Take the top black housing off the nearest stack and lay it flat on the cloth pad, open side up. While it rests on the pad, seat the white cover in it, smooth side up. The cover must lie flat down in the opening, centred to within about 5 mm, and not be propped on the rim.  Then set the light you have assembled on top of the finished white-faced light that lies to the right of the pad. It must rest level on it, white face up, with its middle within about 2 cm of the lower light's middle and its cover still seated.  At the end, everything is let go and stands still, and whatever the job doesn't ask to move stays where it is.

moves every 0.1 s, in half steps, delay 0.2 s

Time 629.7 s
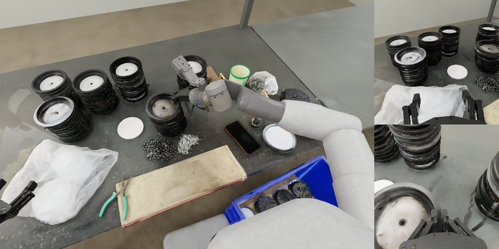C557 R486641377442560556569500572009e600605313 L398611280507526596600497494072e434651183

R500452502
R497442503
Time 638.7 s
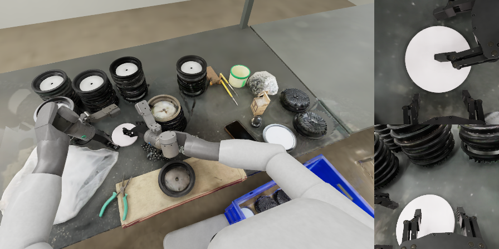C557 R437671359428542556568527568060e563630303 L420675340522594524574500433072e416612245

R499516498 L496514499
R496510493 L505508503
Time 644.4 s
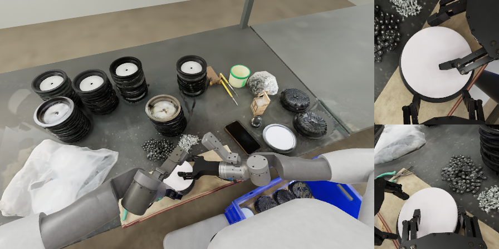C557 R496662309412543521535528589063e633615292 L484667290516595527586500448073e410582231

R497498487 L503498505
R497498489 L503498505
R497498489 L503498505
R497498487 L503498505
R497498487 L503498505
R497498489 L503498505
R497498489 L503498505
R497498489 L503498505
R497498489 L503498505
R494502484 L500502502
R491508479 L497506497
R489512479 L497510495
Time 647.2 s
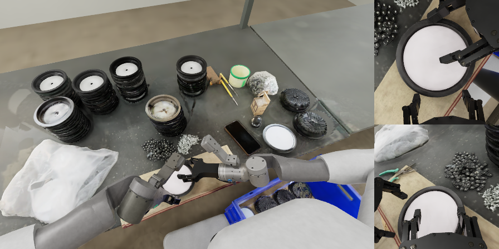C557 R495664307411542519533530590062e633616292 L482669287517595528586500448073e408585226

hold
hold
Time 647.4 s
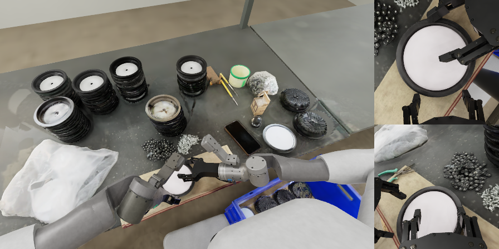C557 R495664308411542519533530589062e633616292 L482669287517595528586500448073e408585226

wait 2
R509494498515490498495 L497482495
R517488498531480493495 L492464492
R528482495549468488489 L470444488507514496500
R534474490562460485492 L450436485512528493500
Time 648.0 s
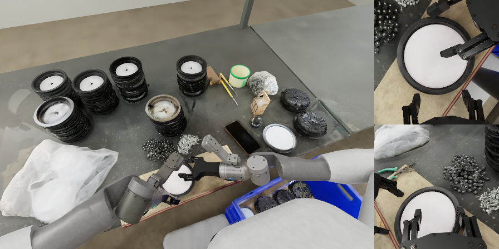C557 R496663308411542518529522593059e634615292 L481667286517595527586499449073e408585224

R536482489570460485488 L438444484513530491500
R536490482574460486492 L437456482511532488500
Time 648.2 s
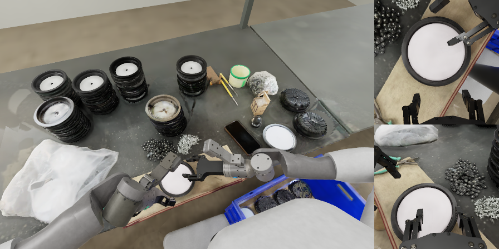C557 R500661308411543515517500599052e636611290 L477661285521594528581500441073e406586216

R536506472573460488490 L441466479509530490500e508534397
R533516469575462490493 L439468478508528492500e511532408
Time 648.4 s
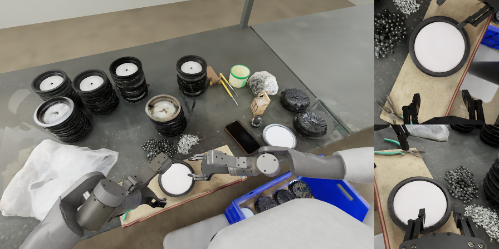C557 R503659307411544514501472596046e639607288 L473656284526592530575500434073e405591205

R532526465575462490491 L453478482503520495500e510522437
R530526464572462492494 L471490484500510498500e507512465
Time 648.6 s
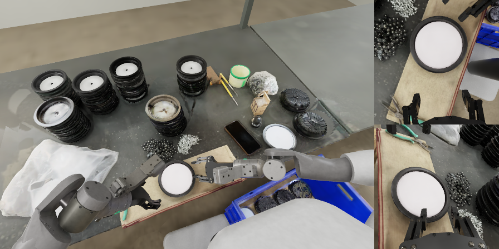C557 R507660305411544514486445582040e642605285 L469653283532590531569500428073e405593198

R518532471570464491494 L493496496
R505536479568464491500
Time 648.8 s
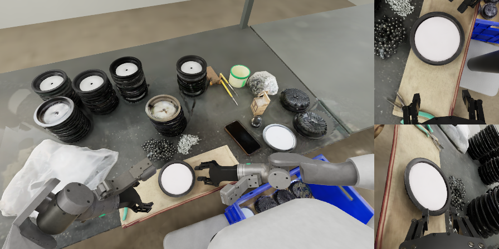C557 R510662302411543514473424560035e643604283 L465651281534589529565500424073e406595193

R493534486554472491500
R485532494539480493500
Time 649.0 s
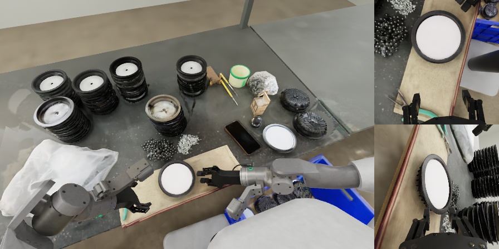C557 R511665299410542513464412532031e644604282 L464651281534589530565500424073e406595192

R487518495519490497500
R497508495
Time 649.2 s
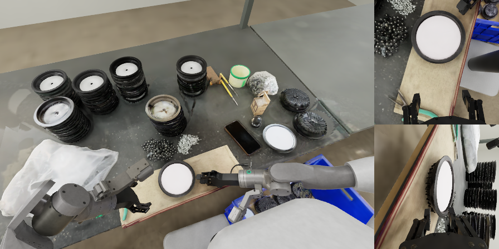C557 R510668299410542513459409511030e643605284 L464651281534589530565500424073e406595192

R500504494
R500502494
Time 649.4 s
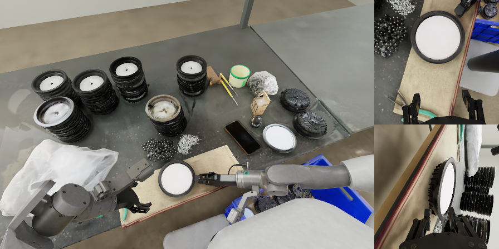C557 R509670299410542513459409506030e641606285 L464651281535589529565500424073e406595192

R500502494
R500502494
R499502496
hold
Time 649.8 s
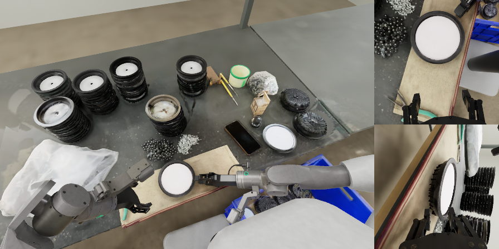C557 R509670299410542513458409506030e641606285 L464651281535589529564500424073e406595192

hold
hold
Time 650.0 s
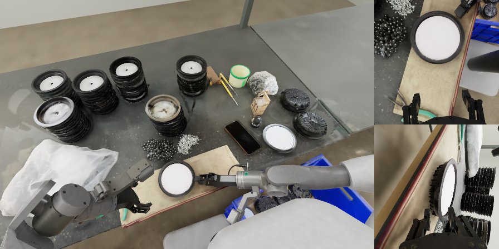C557 R509670298410542513458409506030e641606286 L464651281535589529564500424073e406595192

R485506500
R472514503
R474514506
R480512505
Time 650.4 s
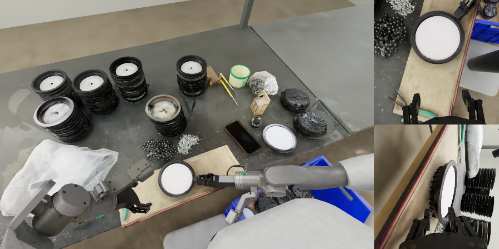C557 R507671298410542513458409506030e640607287 L464651281535589529564500424073e406595192

R491508504500500500471
R501510502498500500471
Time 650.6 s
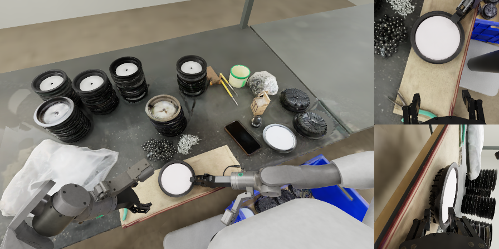C557 R505672298410542513458409506030e638609289 L464651281535589529564500424073e406595192

R503506503500500500483
R501504502500500500487
